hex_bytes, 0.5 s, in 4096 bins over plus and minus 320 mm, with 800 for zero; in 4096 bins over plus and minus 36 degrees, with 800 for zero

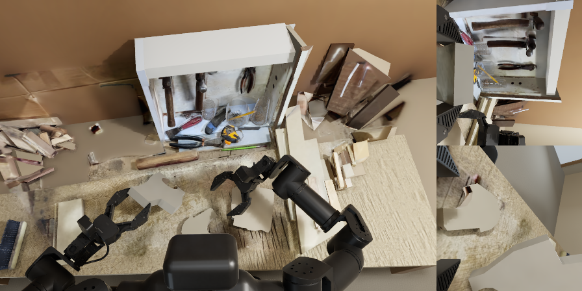R 1 1134 369, -69 58 -43, -53 0 85, 108. L -250 996 352, 62 14 77, 78 1 -63, 80. Camera 1223, 0 88 48, 100 -1 0

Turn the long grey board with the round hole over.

80080080080080080000A79080277480C7D4802A37
